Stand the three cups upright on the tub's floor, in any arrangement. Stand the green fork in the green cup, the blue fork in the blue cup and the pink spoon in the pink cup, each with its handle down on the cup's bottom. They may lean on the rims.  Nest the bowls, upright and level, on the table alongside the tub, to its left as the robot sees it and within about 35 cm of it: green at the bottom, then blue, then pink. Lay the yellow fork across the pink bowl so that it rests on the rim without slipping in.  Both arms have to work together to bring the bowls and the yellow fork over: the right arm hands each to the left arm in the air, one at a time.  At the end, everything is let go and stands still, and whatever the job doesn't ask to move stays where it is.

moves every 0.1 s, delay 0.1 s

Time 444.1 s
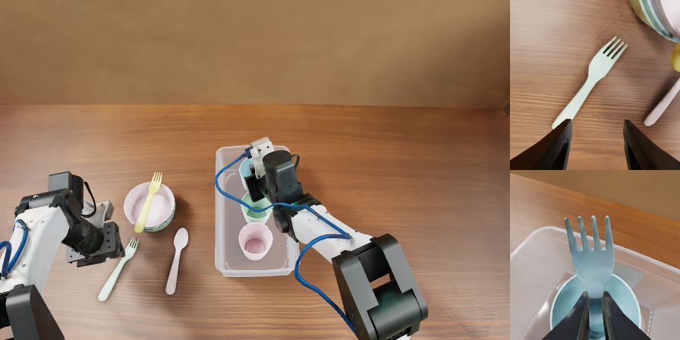C561 R503707369465557575590496544012 L426715313518598496596483522043

R501491502502502501490
R501492501
R501492501
R500492501
R500492500
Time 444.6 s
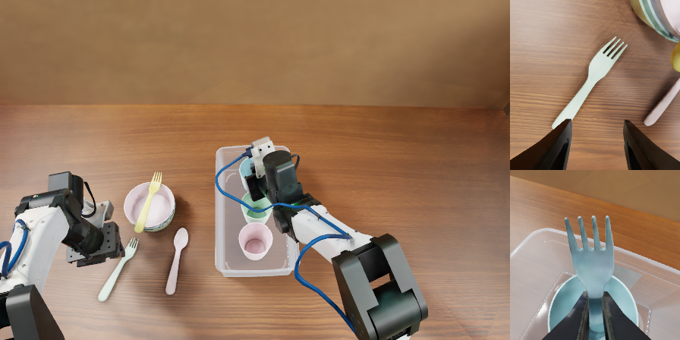C561 R504707370466556575590497543012 L426715313518598496596483522043

R499492500
R499493500
R500493501
R500493501
R500494500
R499496500
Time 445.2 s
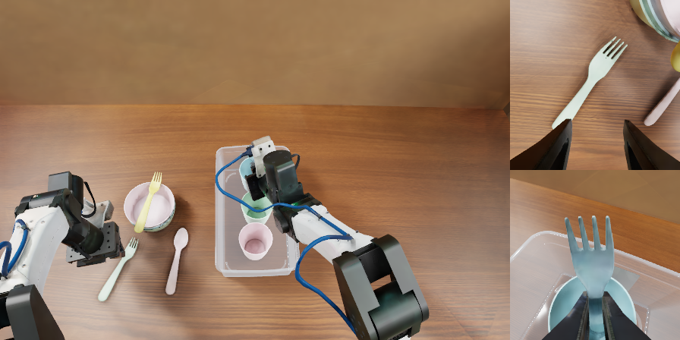C561 R504706370467556576591496542012 L426715313518598496596483522043

hold
hold
hold
R500501500499500500527
R500501500499500500527
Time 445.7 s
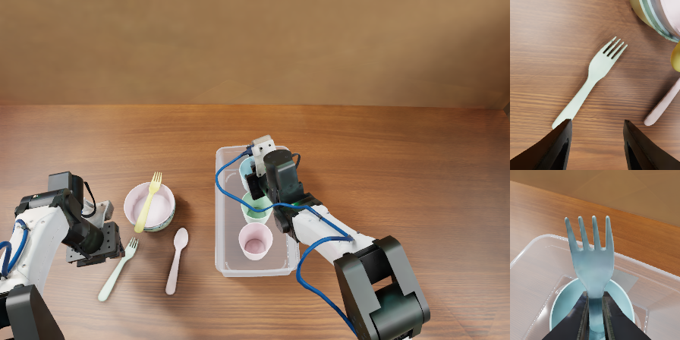C561 R504705370466555576591496542016 L426715313518598496596483522043

R500501500500500500518
hold
hold
hold
R504489491500500501500 L498516497
